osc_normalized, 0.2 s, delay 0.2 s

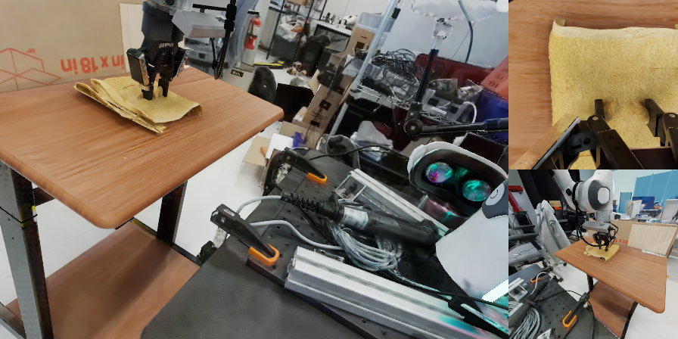R 629 -5 24, 1 0 -100, -7 100 0, 42. Camera 216 439 272, 29 -81 -52, -83 -48 28

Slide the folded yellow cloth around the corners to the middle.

[-0.015, -0.052, -0.001, 0.000, 0.000, 0.000, 0.96]
